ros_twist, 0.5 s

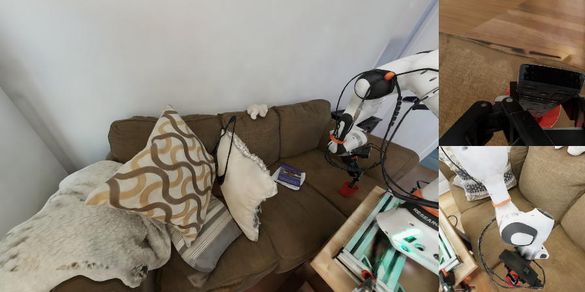R 200 -426 177, -65 -14 -74, -19 98 -2, 46. Camera 147 671 796, 69 -45 -57, -52 -85 5

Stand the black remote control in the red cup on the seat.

twist: {linear: {x: 0.000, y: 0.000, z: -0.023}, angular: {x: 0.00, y: 0.00, z: -0.01}}
gripper: {position: 0.006}
